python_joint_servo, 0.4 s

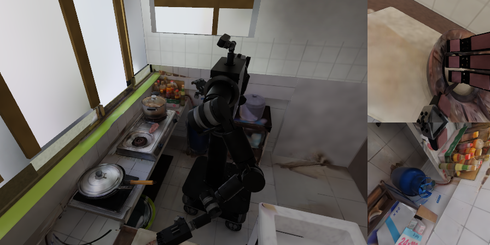R joints 96 -78 -132 -109 -91 87 62, 355 -482 309, 93 -3 -36, -3 -100 1, 117, tips -37 84 167, 70 211 227, 66 238 202, 64 257 169. L joints 127 71 68 69 128 -37 37, 41 863 73, 63 -7 -78, -2 -100 7, 42, tips -21 -99 155, -29 -148 163, -36 -161 132, -36 -177 104. Camera -197 1288 1226, 30 -77 -56, -93 -37 0
right.servo_j([1.673, -1.363, -2.296, -1.901, -1.593, 1.513, 1.088])
right.gripper.move(0.117)
right.move_thumb(-0.037, 0.084, 0.167)
right.move_index(0.070, 0.211, 0.227)
right.move_middle(0.066, 0.238, 0.202)
right.move_ring(0.064, 0.257, 0.169)
left.servo_j([2.224, 1.239, 1.191, 1.207, 2.242, -0.640, 0.654])
left.gripper.move(0.042)
left.move_thumb(-0.021, -0.099, 0.155)
left.move_index(-0.029, -0.148, 0.163)
left.move_middle(-0.036, -0.161, 0.132)
left.move_ring(-0.036, -0.177, 0.104)

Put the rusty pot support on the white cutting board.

right.move_middle(0.065, 0.238, 0.202)
right.move_ring(0.063, 0.257, 0.169)
left.servo_j([2.168, 1.209, 1.251, 1.083, 2.254, -0.706, 0.609])
left.gripper.move(0.041)
left.move_thumb(-0.022, -0.099, 0.155)
left.move_middle(-0.037, -0.160, 0.132)
